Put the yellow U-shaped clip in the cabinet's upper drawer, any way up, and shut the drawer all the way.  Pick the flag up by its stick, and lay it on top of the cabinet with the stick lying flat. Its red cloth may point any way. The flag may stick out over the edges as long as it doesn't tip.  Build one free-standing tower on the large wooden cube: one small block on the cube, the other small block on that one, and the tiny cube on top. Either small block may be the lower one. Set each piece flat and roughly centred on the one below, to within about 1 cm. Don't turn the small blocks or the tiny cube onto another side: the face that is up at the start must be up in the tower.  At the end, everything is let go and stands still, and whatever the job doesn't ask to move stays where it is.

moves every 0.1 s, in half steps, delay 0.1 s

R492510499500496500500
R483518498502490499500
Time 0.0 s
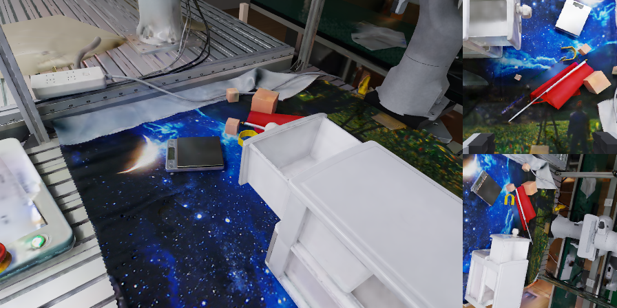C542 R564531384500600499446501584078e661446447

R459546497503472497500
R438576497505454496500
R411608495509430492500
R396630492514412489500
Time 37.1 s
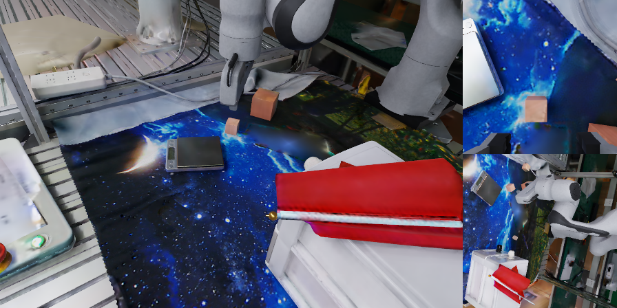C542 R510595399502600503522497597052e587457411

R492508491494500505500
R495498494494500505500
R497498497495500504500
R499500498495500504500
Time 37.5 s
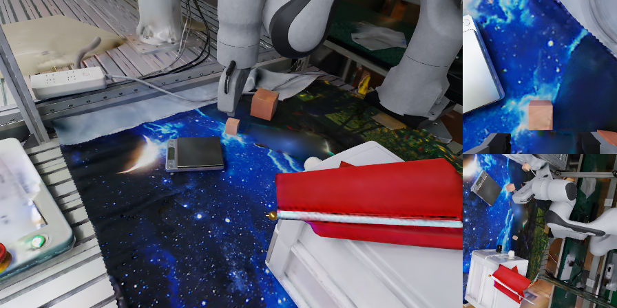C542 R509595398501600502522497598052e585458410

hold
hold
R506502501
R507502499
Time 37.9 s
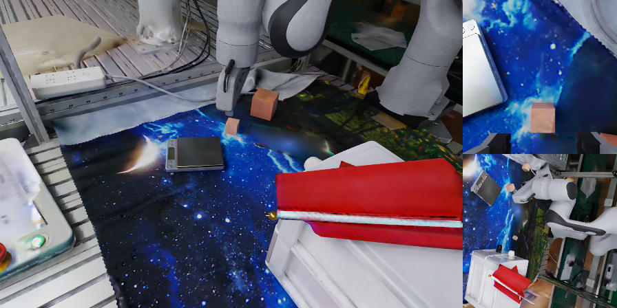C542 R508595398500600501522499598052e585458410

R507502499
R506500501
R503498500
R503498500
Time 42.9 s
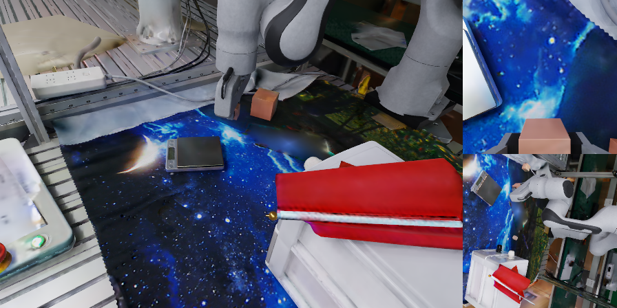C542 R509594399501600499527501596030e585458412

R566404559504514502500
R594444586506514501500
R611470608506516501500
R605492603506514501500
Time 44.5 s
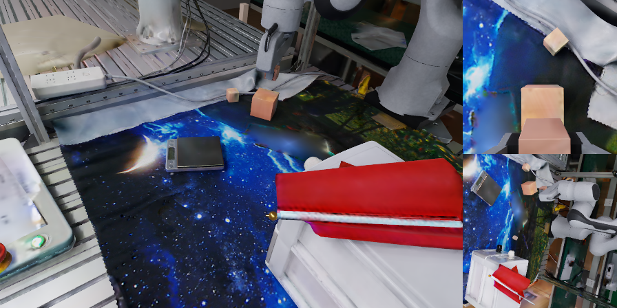C542 R533585421500600499538501593030e605445424

R490506503
R493502501
R496498498
hold
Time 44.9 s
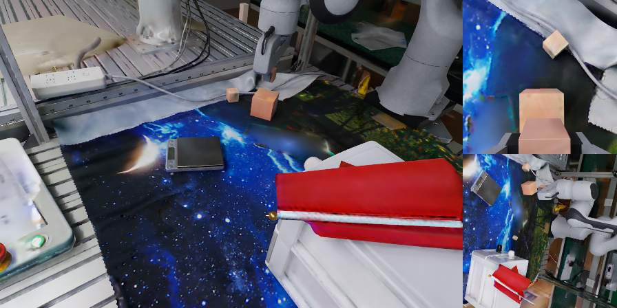C542 R531586422500600500538500593030e603446423

R502496499
R503496500
R503496500
R503496500
R503496500
R503496500
R503496500
R503496500
R504508499
R504518499
R504534499
R503550500500502500500
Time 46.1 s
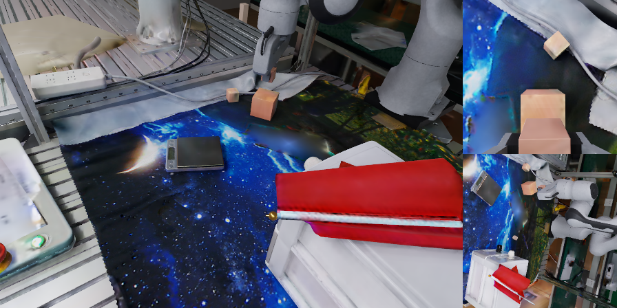C542 R531586421500600500537500593030e602446423

R503558500
R501560502
R498552501
R496542501
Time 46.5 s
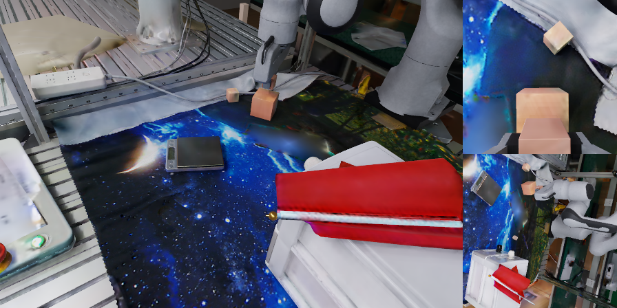C542 R533592421501600500537499593030e598448421

R491528502
R490520500
R490514500
R490512500
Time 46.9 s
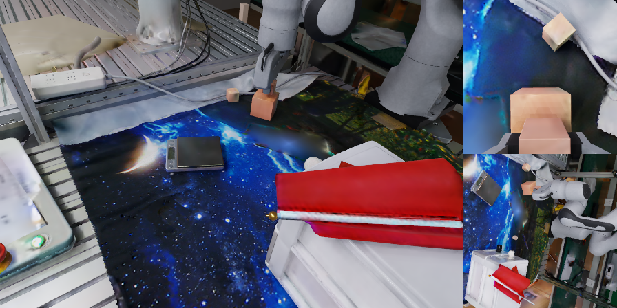C542 R533595421501600501537499593030e595450420

R492512499
R493512501
R493512501
R496510501
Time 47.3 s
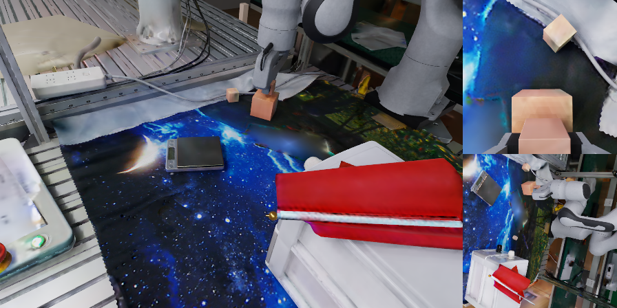C542 R532595421500600500538500593030e594450420

R497506500
hold
hold
hold
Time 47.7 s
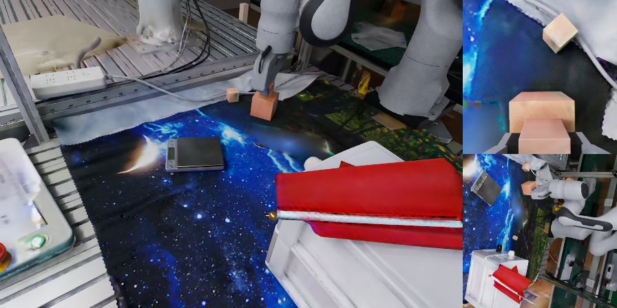C542 R531596422500600500538500592030e593451419

R502496499
R502496499
R502496499
R502496499
R502496499
R502496499
R502496499
R502496499500500500533
R502496499500500500533
R502496499500500500524
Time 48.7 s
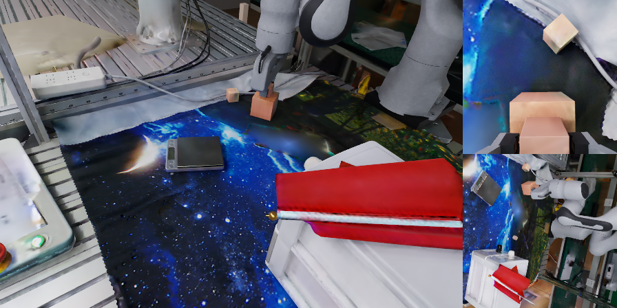C542 R531596422500600500538500592060e593451419

hold
hold
hold
hold
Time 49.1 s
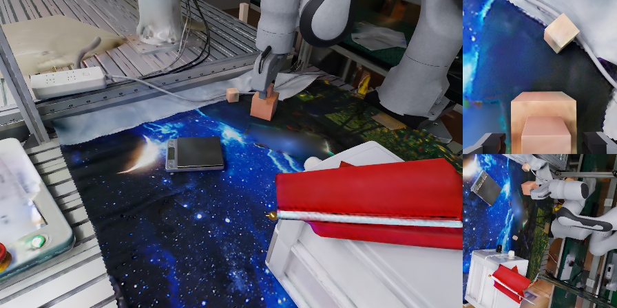C542 R531596421500600500538500593060e593451419

hold
R501484502
R504472502
R504438502500498497500
R507408499500494497500
R495406507499484496500
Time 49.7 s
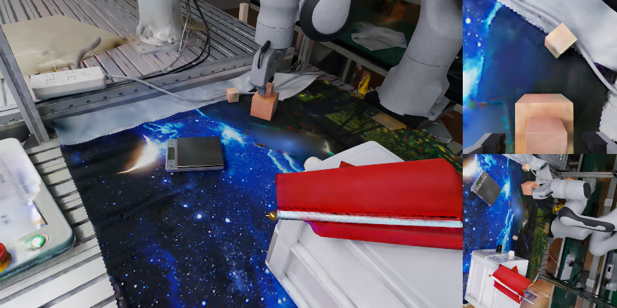C542 R530591422500600501536499593060e598448421

R486416514498476494500
R455456534497456487500
R425494553499436483500
R393528572502420477494
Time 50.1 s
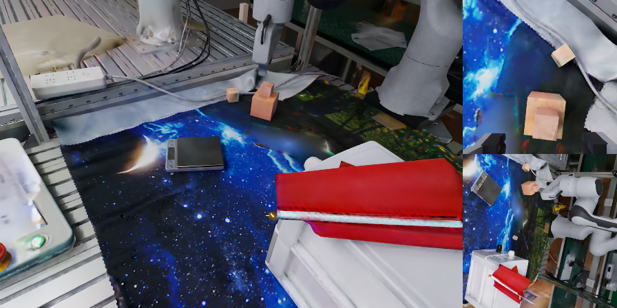C542 R526579423503600497518502598060e604445424

R371556582505414475494
R385588571508426475500
R406612556509438477506
R443614534509460482500
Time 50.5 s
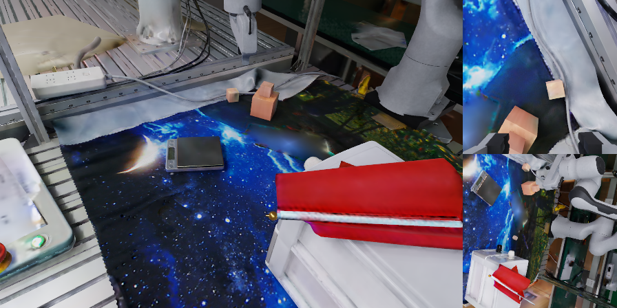C542 R511582434511599501480501598055e593451423

R470604520507476487500
R485572513506486492500
R488542510505492496500
R489524512503494497500
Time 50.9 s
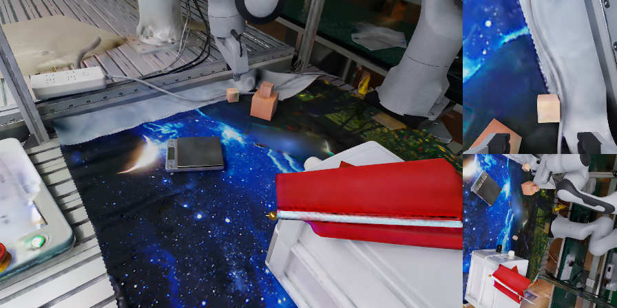C542 R508593435516599504471501596053e582458421

R490516510
R492516512
R494518512
R496518511
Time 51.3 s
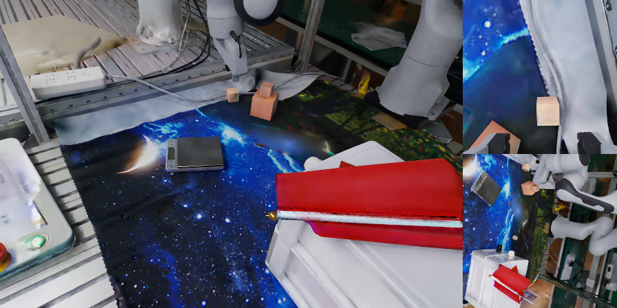C542 R508593435516599505470500595053e581459421

R496516508
R495512504
R496508501
R497502497
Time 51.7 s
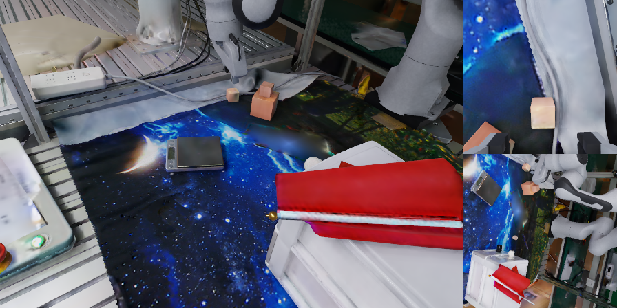C542 R507596436517598506469500595053e580460422

hold
R502496499
R502496499
R503496500
R503496500
R503496500
R503496500
R503496500
R503496500
R506510501
R508526504
R514554504
R518580506
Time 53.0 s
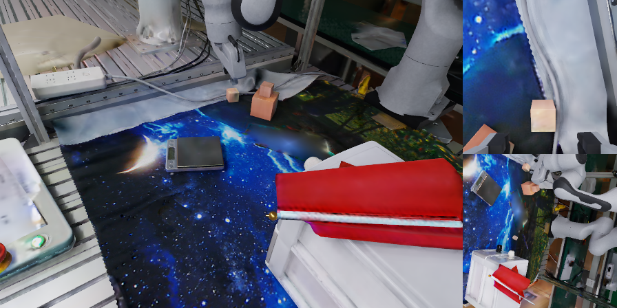C542 R507597436517598506469500595053e578462422

R518588506
R514586504
R508568501
R504550499
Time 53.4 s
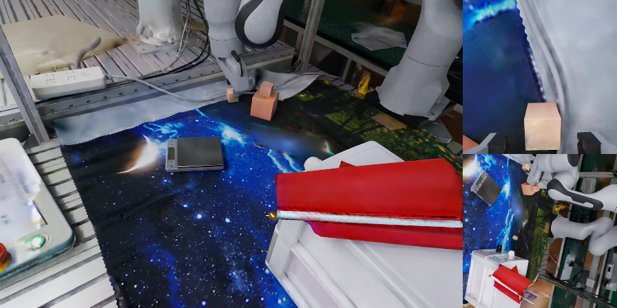C542 R510607437517598508469498595053e575465421

R500536497
R500536497
R500536497
R500536497
R500536497
R500536497
R500536497
R500536497
R500536497
R500536497
R500536497
R500536497
R500536497
R500540497
R500544497
R500548497494500502500
R500554497494500502500
R502558499494500502500
R502562499493500501500
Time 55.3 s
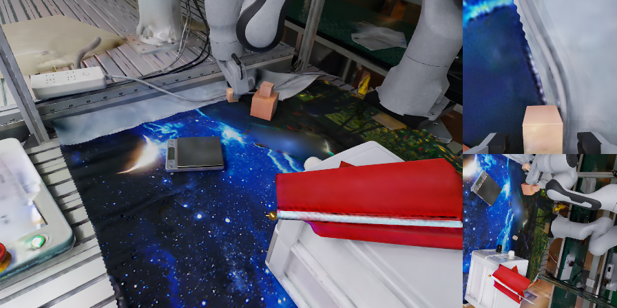C542 R510607437516598507469498595053e574466421

R502566499493498501500
R503570500494498499500
R504570499494498499500
R504570499493496498500
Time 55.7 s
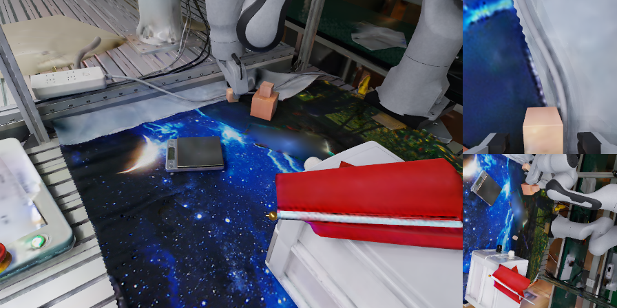C542 R509607437515599507470498595053e574466422

R504570499495496497500
R506570501495496497500
R506570501495496497500
R506570501495496497500
R506570501495496497500
R506570501495496497500
R506570501495496497500
R506570501495496497500
R506570501495496497500
R506570501495496497500
R506570501495496497500
R500500500500500500500
hold
R500490500
R500490500
R500478500
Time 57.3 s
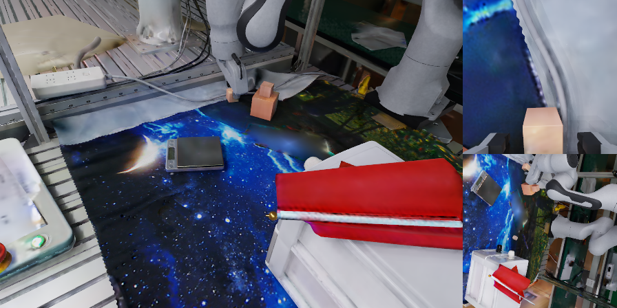C542 R509607437514599507470498595053e574465422

R502466499
R502450499500498500500
R505436496499494498500
R507442496498462501500
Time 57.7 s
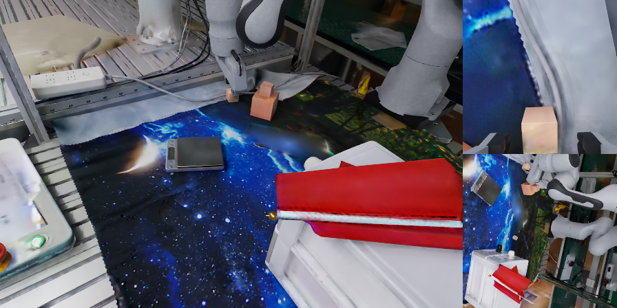C542 R508603438514599507470497595053e576464422

R510452497495432504500
R516468497493410504500
R519478498491400505500
R519484498489396506500
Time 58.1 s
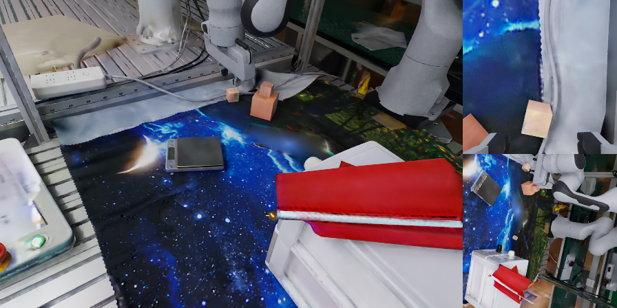C542 R507598437509599510436498577053e580460424

R517484499488394507500
R516482500487394506500
R516480500487394503500
R514478499487394503500
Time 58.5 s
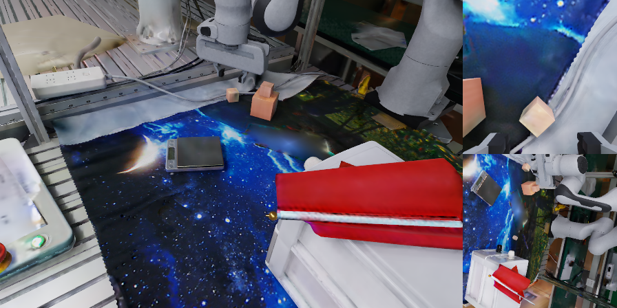C542 R508597437503600508407500538053e581458428

R514476499487392503500
R514484499488406502500
R516492500490418500500
R514496499493448501500
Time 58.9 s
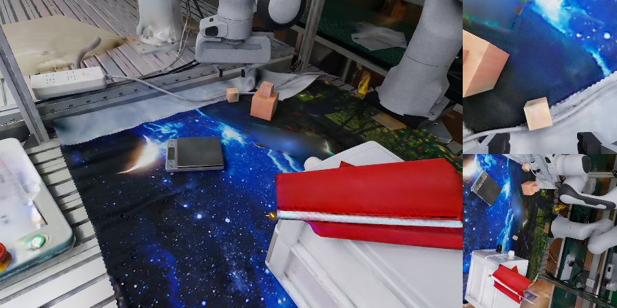C542 R508595437501600501402501481053e583457434

R513498497496470501500
R512498496498486501500
R512498496498492501500
R510498497
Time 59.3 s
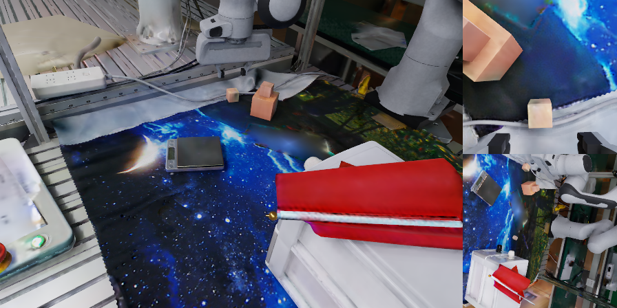C542 R508595437501600500404501471053e584457436

R512498498
R510496500
R507496502
R504494502
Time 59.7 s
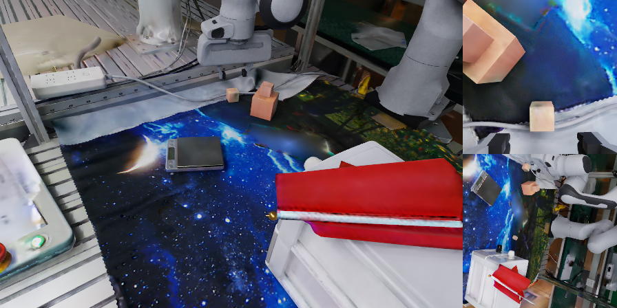C542 R510595436500600500405500469053e584457436

R501494502
hold
hold
hold
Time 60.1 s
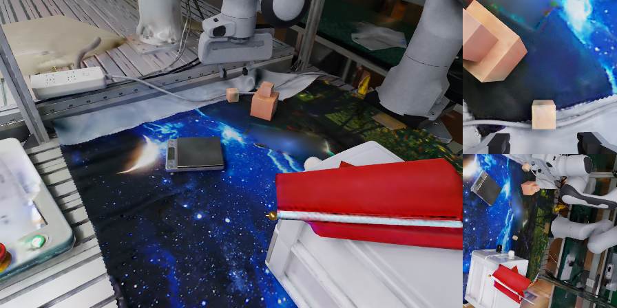C542 R510594437500600500405500468053e585456437

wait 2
R499516498
R499532498
R497556500
R494580499
R493588501
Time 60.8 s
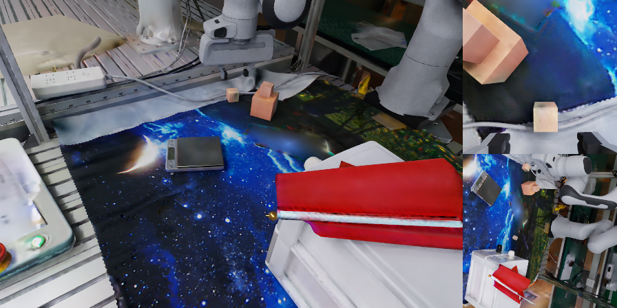C542 R511597436500600499405499468053e583458437

R490588503
R485574504
R479558506
R478540505
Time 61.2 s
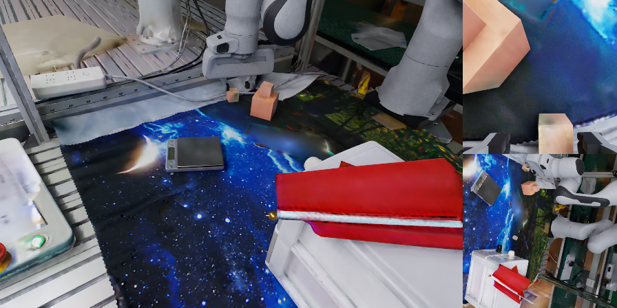C542 R512606436500600498405499469053e578462438

R477530503
R478522502
R480520504
R480522504
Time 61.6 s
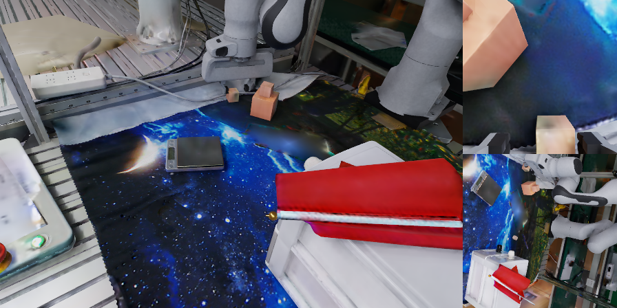C542 R512607436500600498405499469053e576463438

R483522504
R484522503
R487518500
R492512499
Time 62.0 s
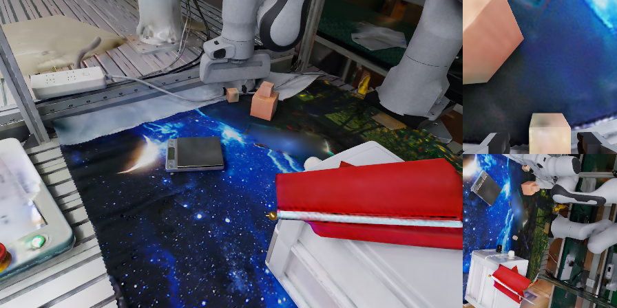C542 R510609437500600499405500468053e575465438

R497504500
hold
R503492500
R503492500
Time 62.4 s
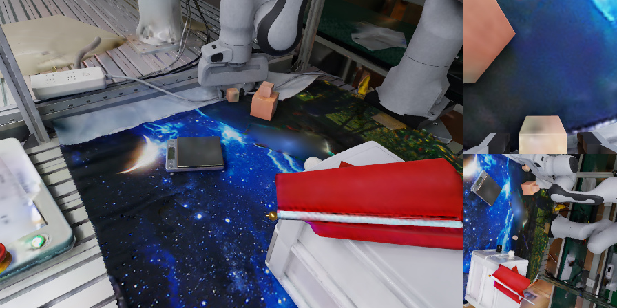C542 R509611437500600499405500469053e573466438

R503492500
R503492500
R503492500
R503492500
R503492500
R503492500
R504494499
R506496501
R507498499
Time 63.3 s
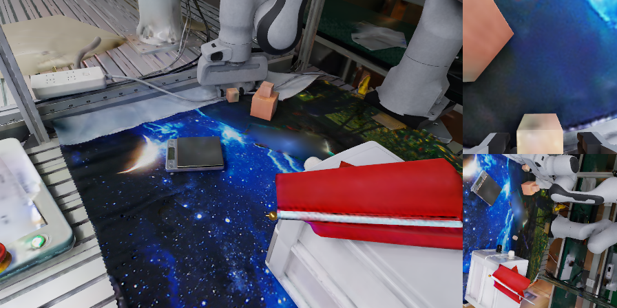C542 R509610437499600500405499469053e574466437

R507498499
R507500499
R506498501
R504498499
hold
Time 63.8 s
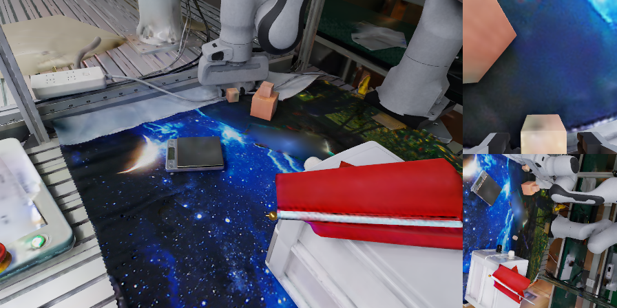C542 R510610437500600499405500469053e574466437

hold
hold
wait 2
R500502500500500500494
R500502500500500500494
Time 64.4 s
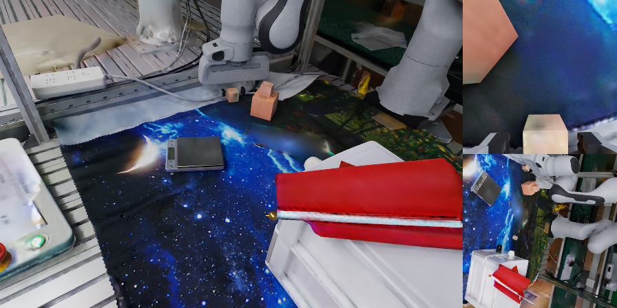C542 R510609437500600500405500469048e574465437

R500502500500500500489
R500502500500500500489
R500502500500500500494
R500496500500500500489
